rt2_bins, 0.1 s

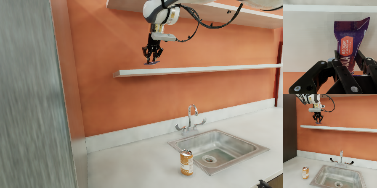R 744 41 670, 40 3 -92, -5 100 1, 35. Camera -46 429 591, 92 -36 -13, -37 -93 -6

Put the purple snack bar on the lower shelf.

0 129 128 125 128 128 128 254
